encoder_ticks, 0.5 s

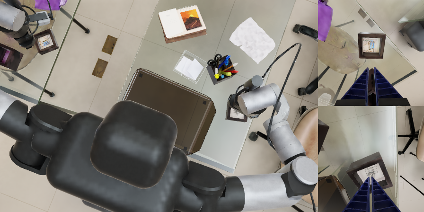R joints -42 -70 56 -102 -71 71 -40, 301 -314 44, 1 1 -100, -14 -99 -1, 7. L joints -36 98 -63 -90 99 53 130, 264 522 102, 0 0 -100, -69 -72 0, 15. Camera 109 -67 1408, 7 3 -100, 36 -93 -1
1570,1252,2687,888,1242,2852,1593,7,1640,3166,1328,1027,3177,2647,3533,15

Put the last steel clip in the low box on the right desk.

1573,1257,2689,894,1244,2848,1593,15,1675,3231,1325,1012,3243,2621,3600,15
